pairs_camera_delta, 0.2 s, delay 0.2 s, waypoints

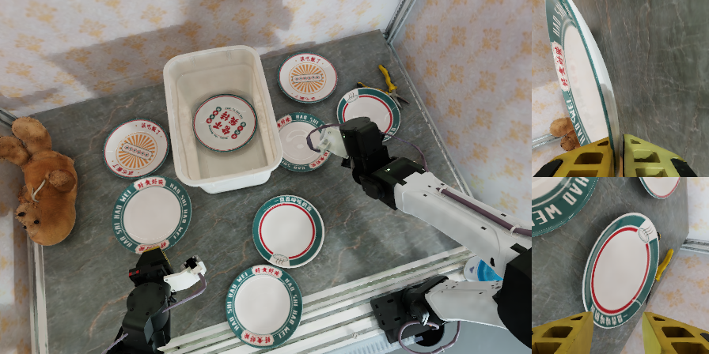R 232 -102 716, 18 -50 85, 20 -82 -53, 32. L -238 162 629, -25 -62 75, 14 74 66, 5. Camera 753, 0 -30 -95

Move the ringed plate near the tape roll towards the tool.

R: position x=+21 y=+27 z=+25 rotation rx=-3.7 ry=+1.9 rz=+1.5 grip=+1 | L: position x=+0 y=+0 z=+0 rotation rx=-0.2 ry=-0.3 rz=-0.5 grip=-5
